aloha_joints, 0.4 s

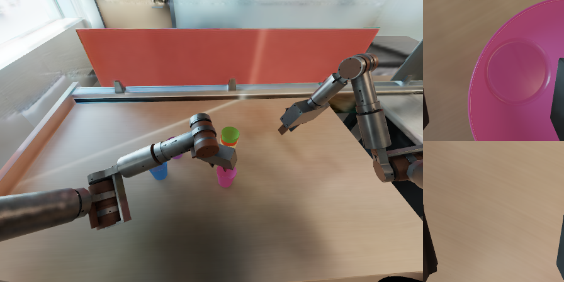R joints -45 60 83 -95 49 119 5, 661 -311 192, 19 23 -95, 46 -88 -12, 43. L joints -131 -108 148 -81 -19 98 -53, 558 -48 95, 20 -23 -95, -45 -88 12, 46. Torso joints 465. Base. Head 0 47. Camera 153 1 678, 67 -3 -74, -2 -100 2
[-2.278, -1.883, 2.587, -1.410, -0.334, 1.706, -0.918, 0.64, -0.782, 1.041, 1.445, -1.665, 0.862, 2.069, 0.081, 0.60, 0.465, 0.000, 0.000, 0.000, 0.000, 0.820]

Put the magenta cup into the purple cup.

[-2.265, -1.858, 2.621, -1.392, -0.343, 1.664, -0.932, 0.62, -0.782, 1.041, 1.445, -1.665, 0.862, 2.069, 0.081, 0.61, 0.465, 0.000, 0.000, 0.000, 0.000, 0.819]
